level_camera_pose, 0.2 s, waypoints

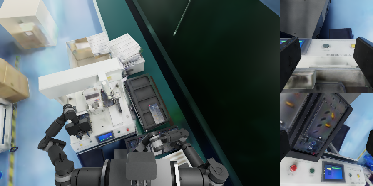R 1 1117 102, -28 94 -18, -60 -32 -73, 86. L -417 1129 195, 15 88 -45, -94 -1 -34, 58. Camera 1284, 1 89 46, 100 -1 0
R500779275472594482440468427086 L396782299515588455406499466058

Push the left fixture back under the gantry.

L395782302516588455406500466057
